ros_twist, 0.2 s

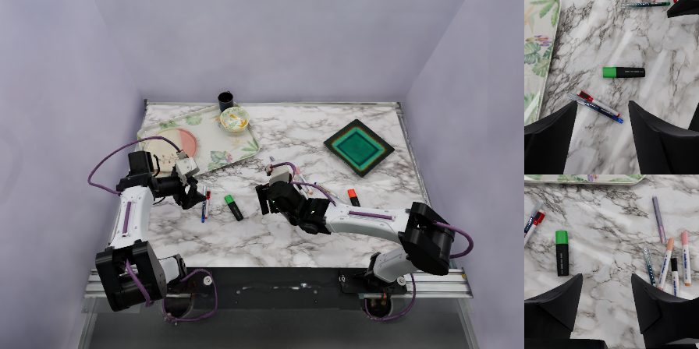R 247 19 130, 75 39 -53, 45 -89 -3, 65. L 257 244 149, 41 -76 -50, -86 -50 5, 65. Camera -160 54 966, 50 -1 -87, 0 -100 1

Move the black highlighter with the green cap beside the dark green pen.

right_twist: {linear: {x: -0.021, y: 0.074, z: -0.040}, angular: {x: -0.08, y: -0.01, z: 0.06}}
right_gripper: {position: 0.064}
left_twist: {linear: {x: -0.005, y: -0.001, z: -0.022}, angular: {x: 0.05, y: -0.02, z: -0.17}}
left_gripper: {position: 0.064}
